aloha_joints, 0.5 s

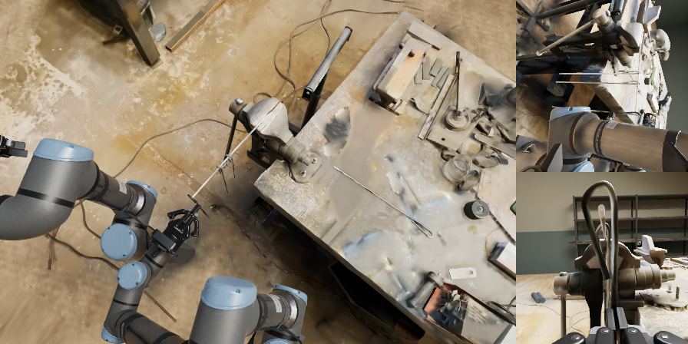R joints 19 -114 -107 -136 22 178, 236 168 155, 100 -5 -2, -6 -100 -3, 6. L joints 20 -95 -76 -158 78 86, 91 613 390, 48 -72 -50, 23 -45 86, 88. Camera 195 -110 1311, 22 15 -96, 56 -83 0
[0.351, -1.659, -1.325, -2.758, 1.364, 1.496, 1.00, 0.338, -1.983, -1.862, -2.374, 0.391, 3.108, 0.06]

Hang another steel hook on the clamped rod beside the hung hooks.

[0.351, -1.659, -1.325, -2.758, 1.364, 1.496, 1.00, 0.296, -1.982, -1.870, -2.356, 0.349, 3.099, 0.00]
